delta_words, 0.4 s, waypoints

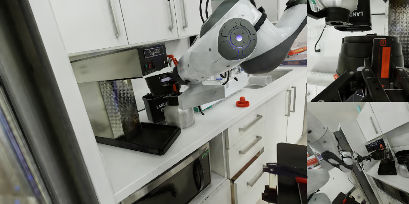R 46 119 599, -29 34 90, -95 0 -30, 25. Camera 418, -5 29 96, 98 18 0

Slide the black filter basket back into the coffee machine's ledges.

R left 1 up 4 near 5 tipaway 9 cw 4 tipleft 2 close 25
